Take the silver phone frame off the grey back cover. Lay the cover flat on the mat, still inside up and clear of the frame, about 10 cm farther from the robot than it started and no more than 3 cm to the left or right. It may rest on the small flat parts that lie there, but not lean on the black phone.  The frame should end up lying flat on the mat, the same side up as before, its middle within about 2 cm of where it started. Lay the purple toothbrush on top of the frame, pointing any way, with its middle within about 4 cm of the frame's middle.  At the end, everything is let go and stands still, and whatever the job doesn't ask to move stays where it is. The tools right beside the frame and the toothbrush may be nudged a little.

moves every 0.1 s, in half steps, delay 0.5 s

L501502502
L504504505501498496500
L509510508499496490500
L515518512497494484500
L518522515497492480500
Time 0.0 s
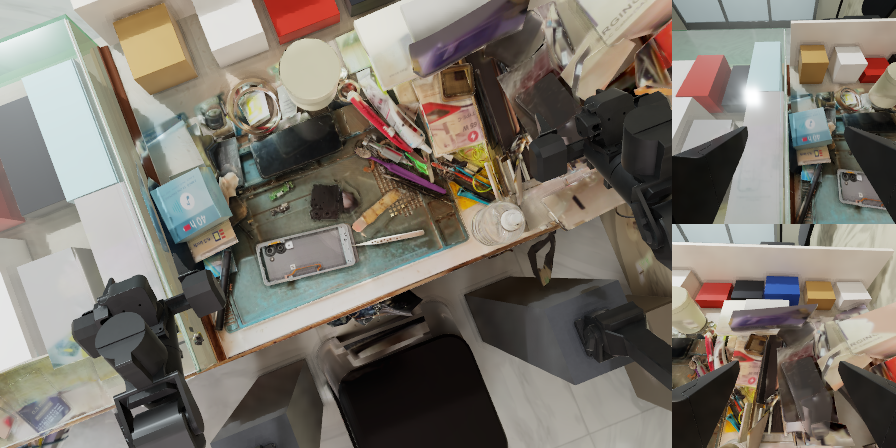C586 R580741307472565571593500537086 L436738250471564572593502536087

L521528518496490476500
L526534521494488470500
L530538522492484469500
L535542522491482467500
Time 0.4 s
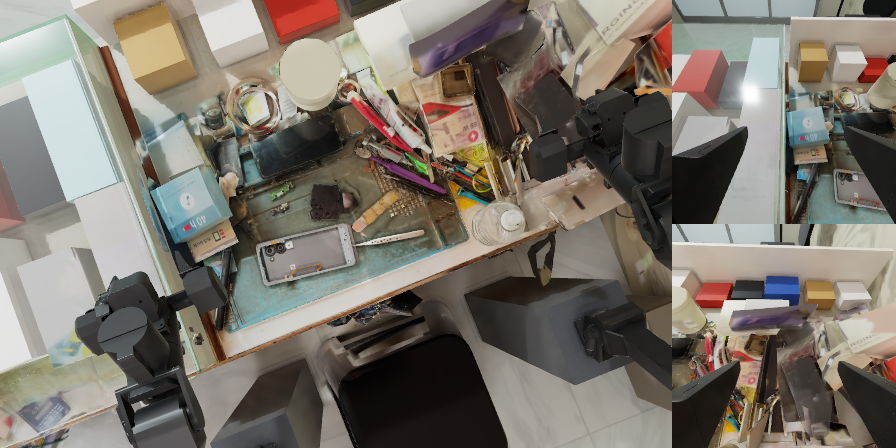C586 R580741307472565571593500537086 L437740251473566570593498537086

L541546522489480466500
L543548522488478464500
L547550520486474465500
L548554518482472466500
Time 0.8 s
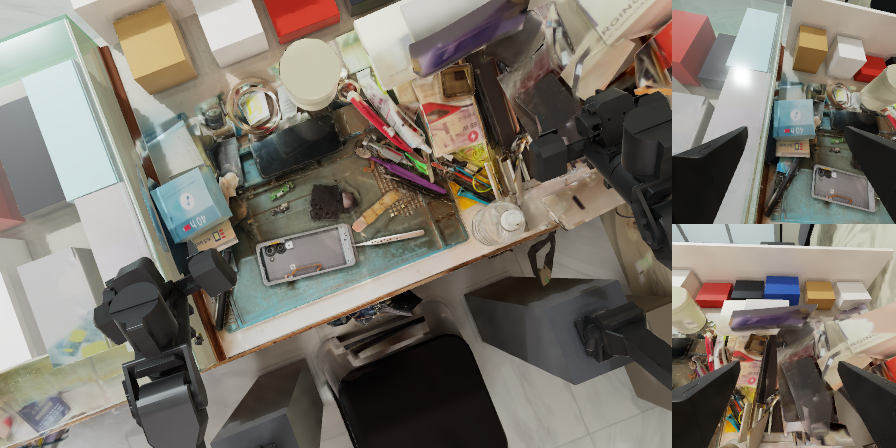C586 R580741307472565571593500537086 L442747255480574565586482547086

L549554515480470466500
L551556513479468469500
L554558510480466471500
L554556505479466473500
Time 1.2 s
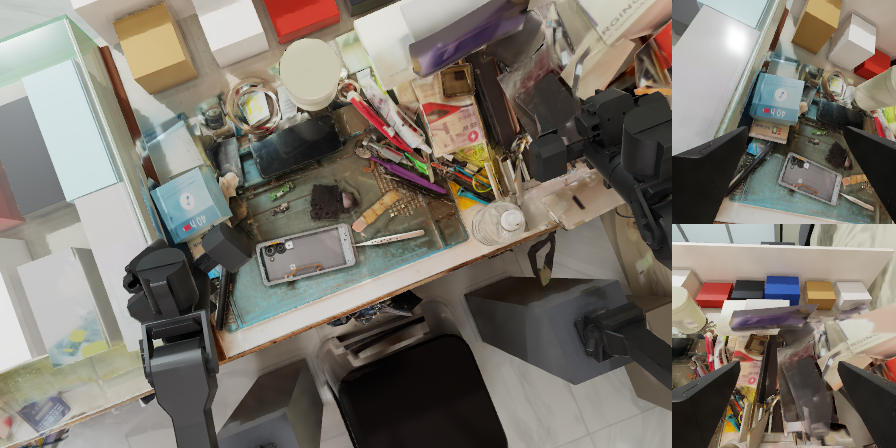C586 R580741307472565571593500537086 L449756259488582556574470560086

L555556501477466476500
L554554499477464480500
L552552498476464485500
L549552494477466487500
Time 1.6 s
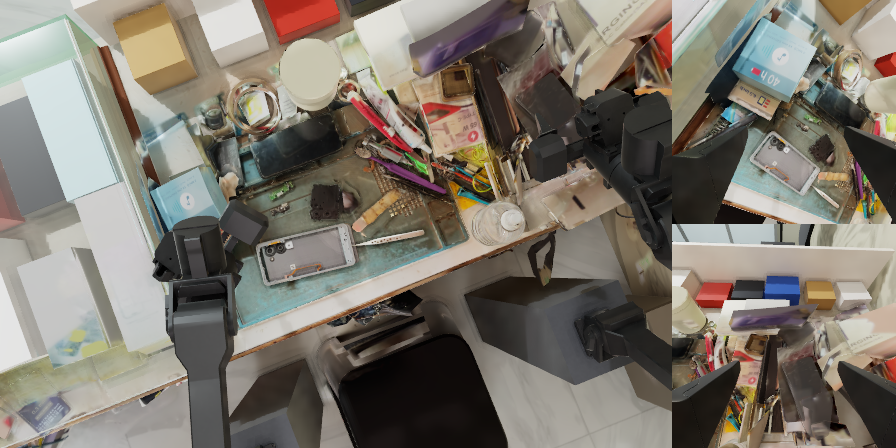C586 R580741307472565571593500537086 L459767261495591542551466579086

L547548491477466489500
L544544487479468492500
L540542487479470494500
L536536488482472497500
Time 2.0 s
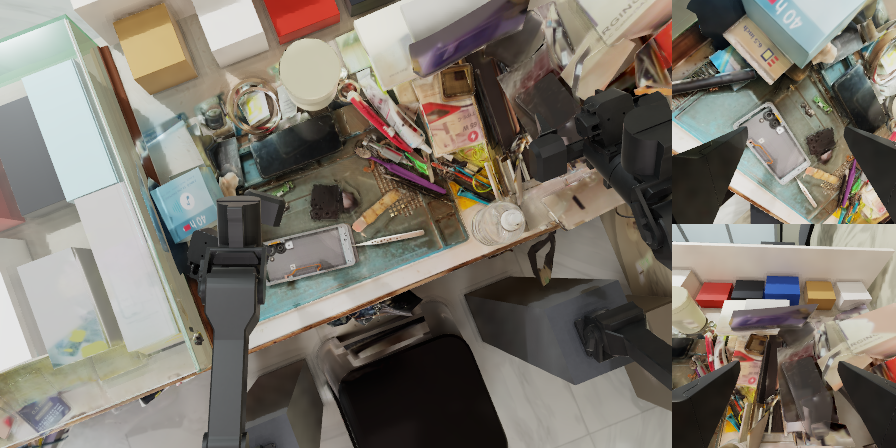C586 R580741307472565571593500537086 L470779261500597526525475593086

L532532489485474499500
L528528489487476500500
L522524489488480502500
L518518492492484501500
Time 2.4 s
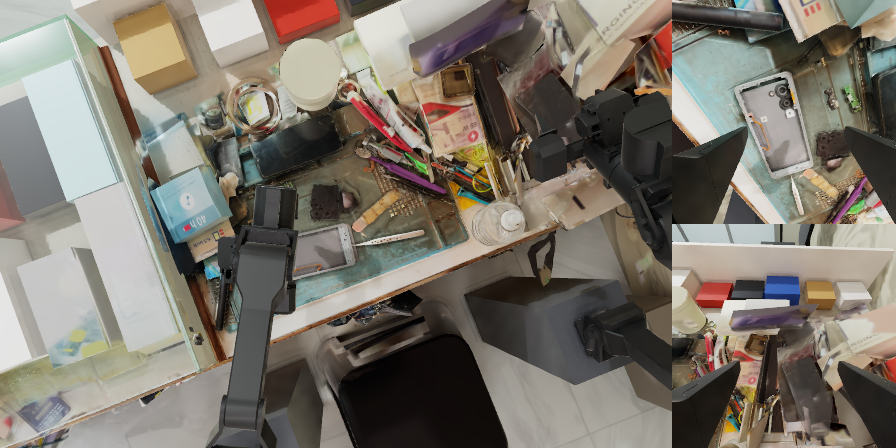C586 R580741307472565571593500537086 L479788259500599511501489599086

L513512494494490500500
L508506497496494501500
L504502501
hold
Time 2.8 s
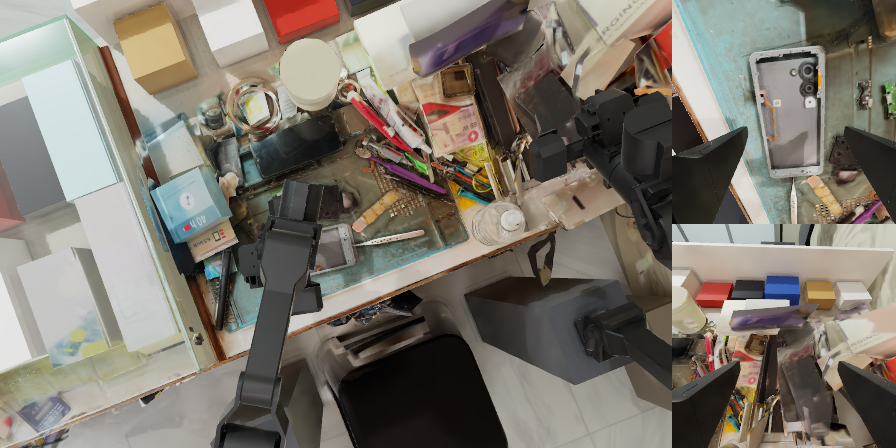C586 R580741307472565571593500537086 L485795256500600500484500599086

hold
hold
hold
L498510507
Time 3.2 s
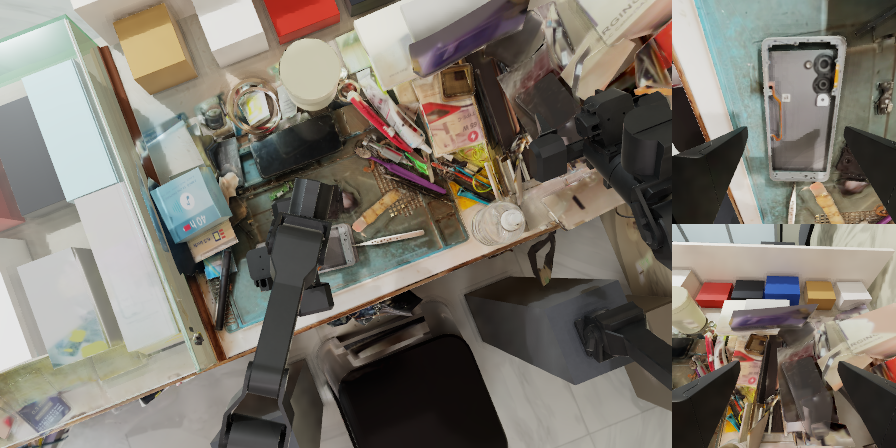C586 R580741307472565571593500537086 L487797255499600496478504597086

L499518515
L496518514500498500500
L498520507
L499524503
L499524498
L499518498
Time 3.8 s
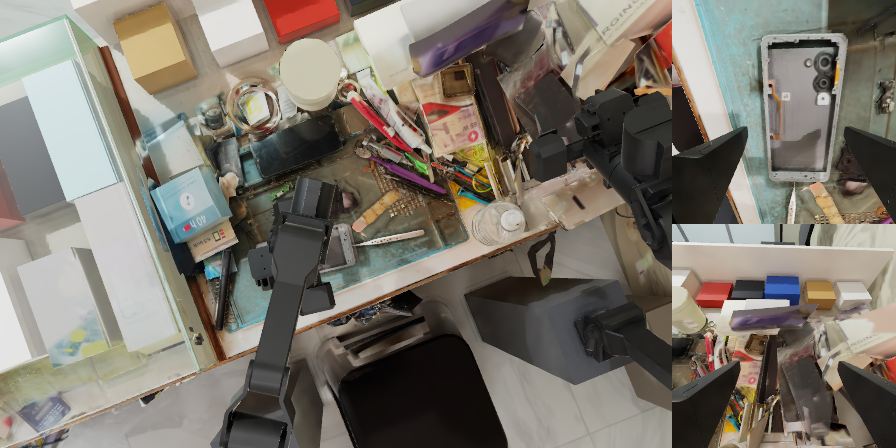C586 R580741307472565571593500537086 L488798255498600496477504597086

L499508498500500500495
L500504500500500500495
L500500500500500500490
L500500500500500500490
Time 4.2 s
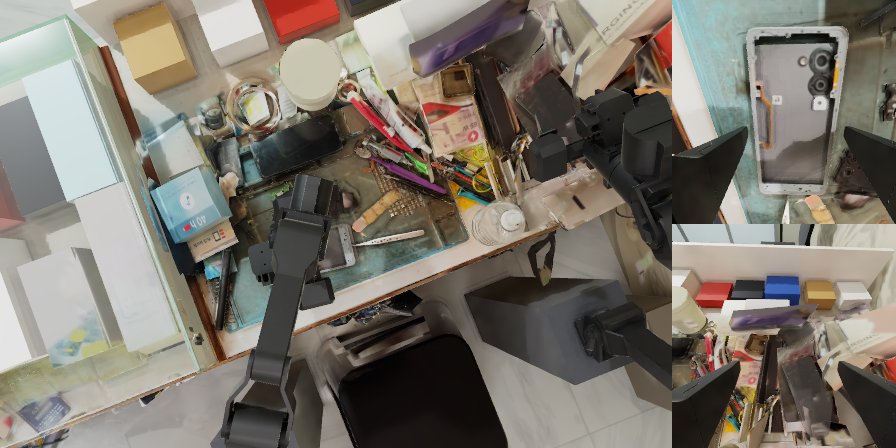C586 R580741307472565571593500537086 L487802257498600496477504597086

L499500498500500500490
L500500500500500500491
L500500500500500500495
L500500500500500500493
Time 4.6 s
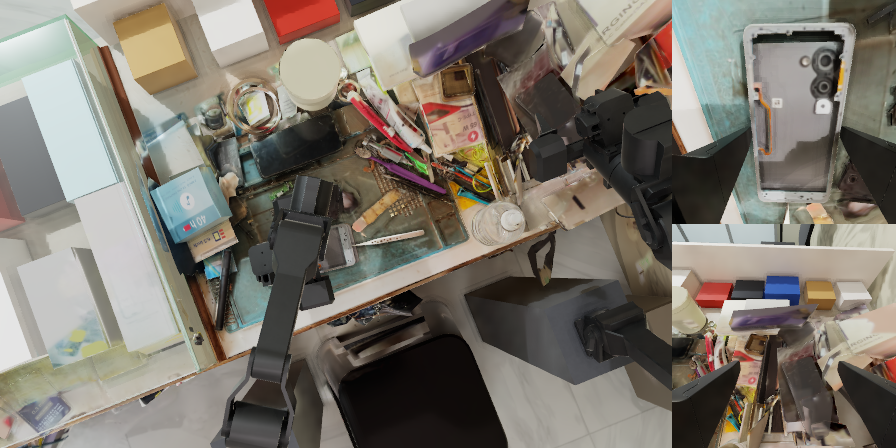C586 R580741307472565571593500537086 L487804257498600496477504597075

L499500498500500500495
L500502500500500500495
L497496499500500500505
L496492499
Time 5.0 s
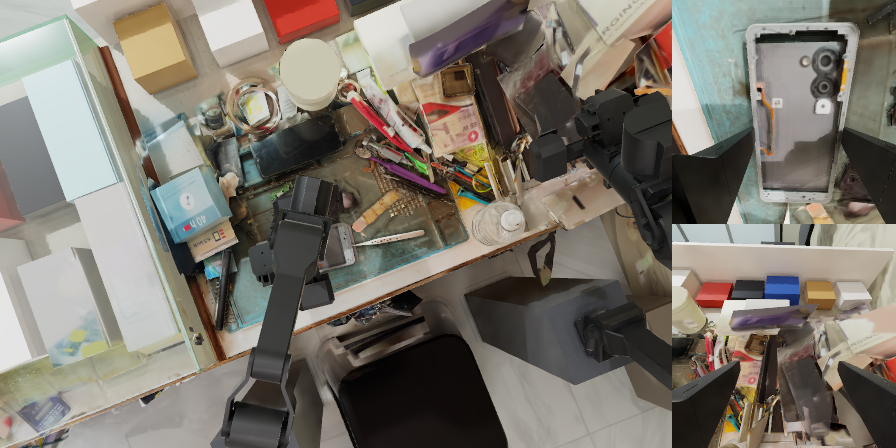C586 R580741307472565571593500537086 L487804257499600496477503597071

L495482497
L496472499
L498468501
L498470501
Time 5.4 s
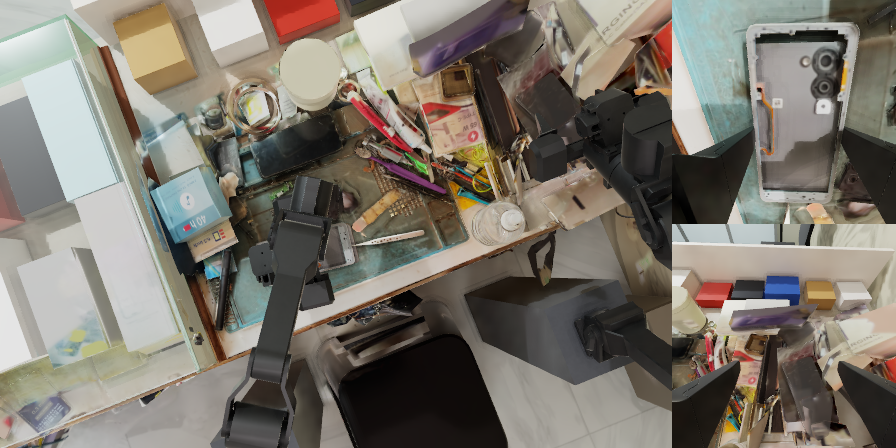C586 R580741307472565571593500537086 L487804257498600496477504597071

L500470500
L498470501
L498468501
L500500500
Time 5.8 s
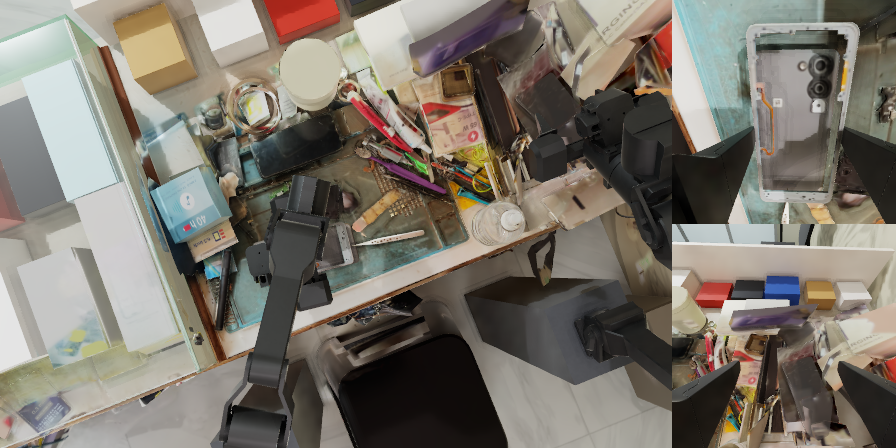C586 R580741307472565571593500537086 L486800257499600496477503597067

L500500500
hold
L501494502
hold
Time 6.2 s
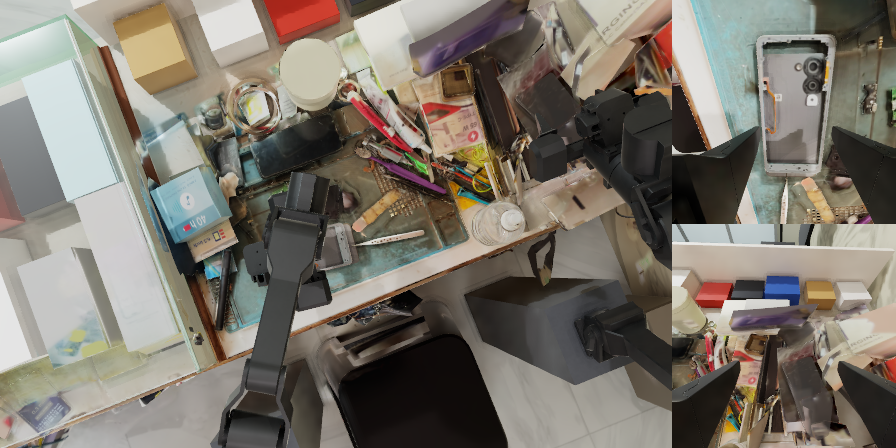C586 R580741307472565571593500537086 L486794257499600496477503597064

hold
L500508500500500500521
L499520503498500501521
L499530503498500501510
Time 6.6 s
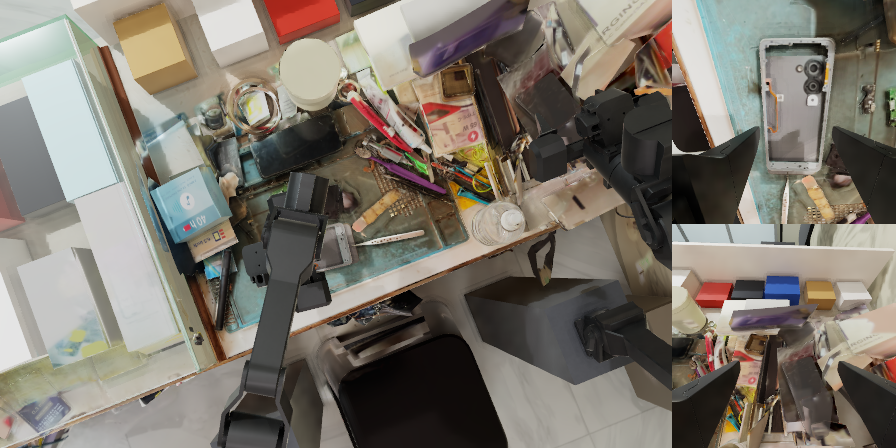C586 R580741307472565571593500537086 L486793257499600496477504597065

L500530500
L500526500
L500524500
L500526500
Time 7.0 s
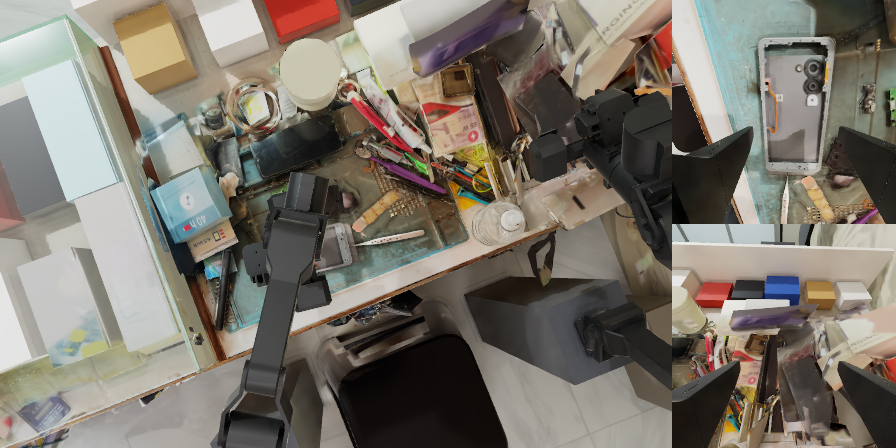C586 R580741307472565571593500537086 L486794257499600496477504597082

L499522498
L499516498
L498508501500500500494
L498504501500500500494
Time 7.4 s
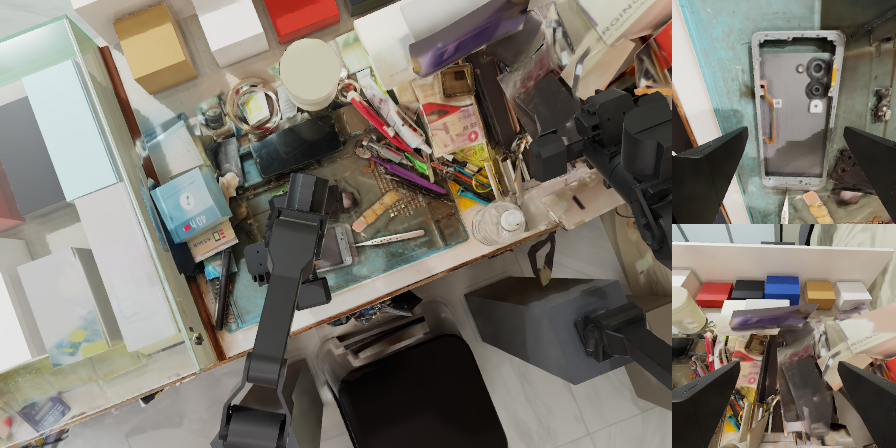C586 R580741307472565571593500537086 L486800257498600495476504597086

L500500500500500500489
L500500500500500500489
L500500500500500500489
L500500500500500500490
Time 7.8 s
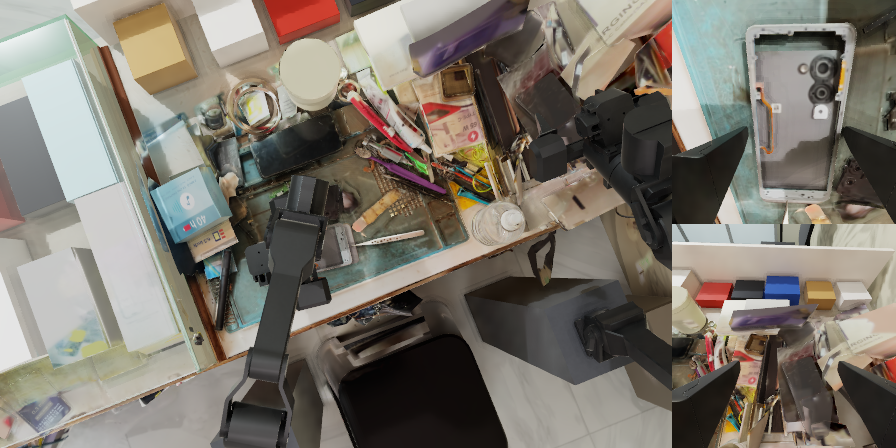C586 R580741307472565571593500537086 L486804257498600495476504597084

L500500500500500500491
L500500500500500500492
L500500500500500500494
L500500500500500500504
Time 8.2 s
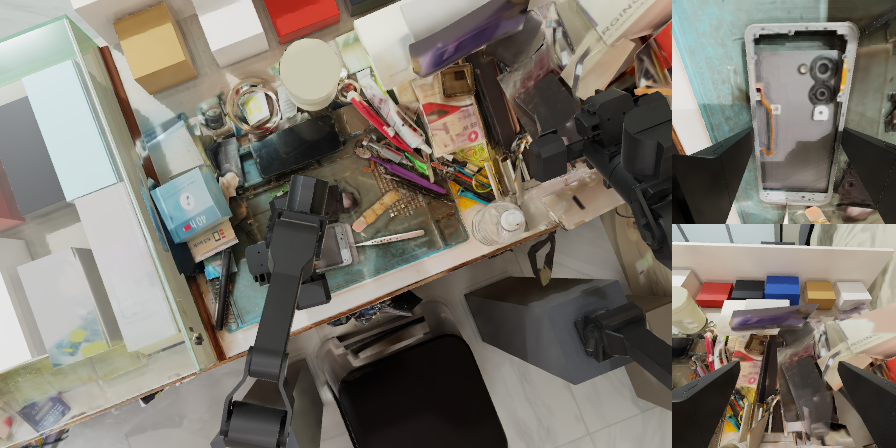C586 R580741307472565571593500537086 L486804257498600495477504597072

L500496500
L497492499
L497482499
L498474501
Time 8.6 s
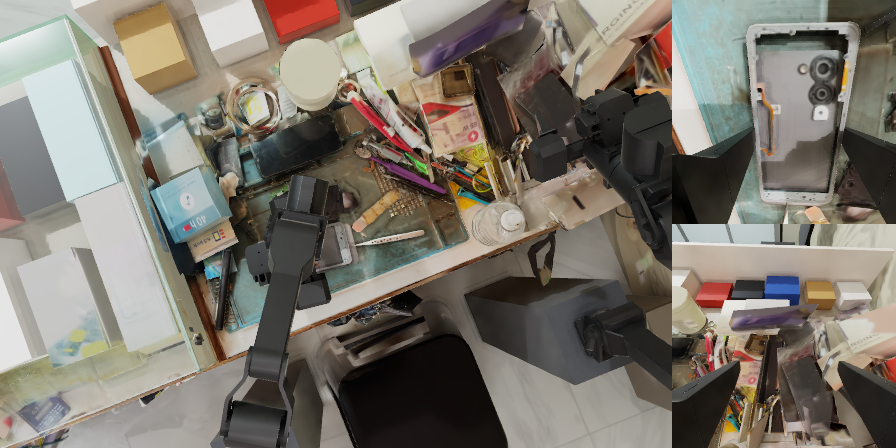C586 R580741307472565571593500537086 L486804257498600495477504597070

L500468500
L500468500
L500470500
L500470500
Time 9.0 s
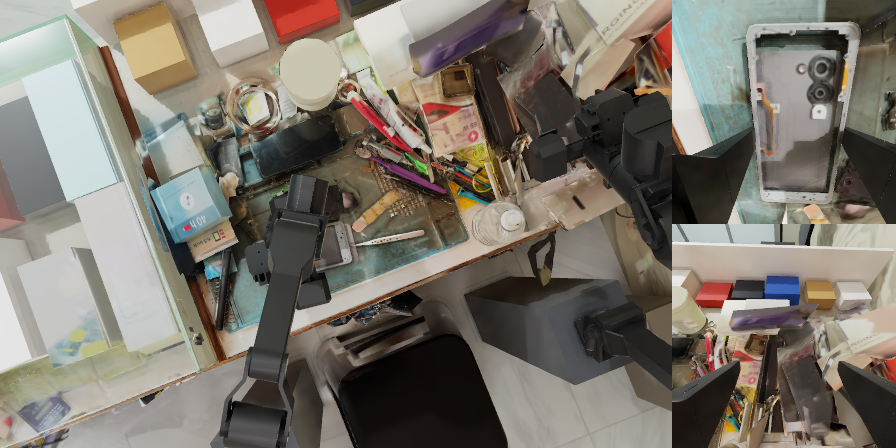C586 R580741307472565571593500537086 L486803257498600496476504597070

L498468501
L500474500
L500486500
L500496500
